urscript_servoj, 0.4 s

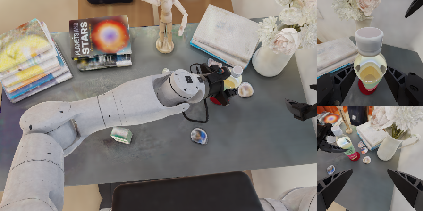R joints -9 39 -13 -126 59 30 27, 265 -411 223, 55 23 -81, 38 -92 0, 89. L joints 41 -76 -4 -91 -58 29 9, 358 -244 142, 26 -78 -58, -94 -35 5, 62. Camera 100 19 877, 26 -3 -96, -10 -100 0
servoj([-0.1526, 0.6827, -0.2307, -2.2055, 1.0245, 0.5274, 0.4645]) # right
rq_move(1) # right
servoj([0.7097, -1.3314, -0.0704, -1.5933, -1.0060, 0.5118, 0.1563]) # left
rq_move(79) # left

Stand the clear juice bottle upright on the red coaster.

servoj([0.6849, -1.3320, -0.0456, -1.5893, -0.9871, 0.4950, 0.1613]) # left
rq_move(194) # left
